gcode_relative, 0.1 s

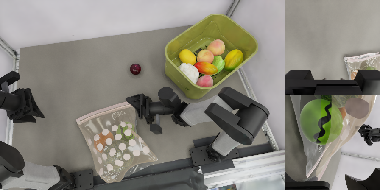R 272 0 73, 18 92 -34, 5 34 94, 70. L 245 364 142, 5 -31 -95, 18 -93 31, 36. Camera -10 10 826, 37 -8 -92, -19 -98 1

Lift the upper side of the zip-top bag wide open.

T1 G91 G1 X-0.5 Y2.8 Z9.8 A1.2 B-0.2 C0.2 S71.6
T2 G91 G1 X0.0 Y0.0 Z0.0 A0.0 B0.0 C0.0 S36.1
